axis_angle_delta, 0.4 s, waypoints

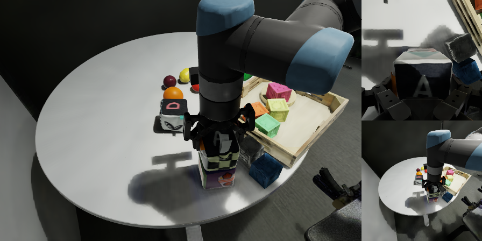R 405 369 136, 0 0 -100, -30 -95 1, 85. Camera 134 550 547, 66 -24 -72, -42 -91 -8

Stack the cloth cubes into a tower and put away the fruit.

position: 1.0 0.1 4.7; rotation: 0.47 -0.88 0.02 0.1; gripper: 8.5
